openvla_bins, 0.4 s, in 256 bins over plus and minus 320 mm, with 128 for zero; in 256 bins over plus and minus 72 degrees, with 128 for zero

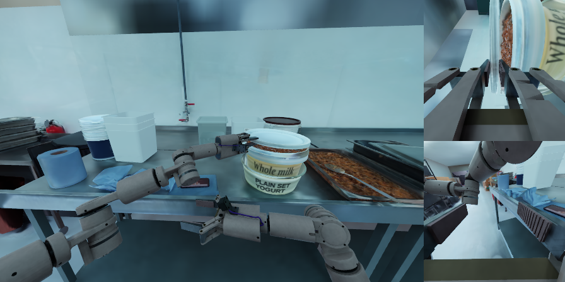R -64 200 403, -95 4 32, 31 -22 93, 81. L 182 -1 619, 85 -14 51, -3 95 32, 15. Base. Head 0 19. Camera 452, -1 -94 -33

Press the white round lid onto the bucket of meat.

128 128 128 128 128 128 255 129 130 128 128 128 128 0 128 128 128 128 128
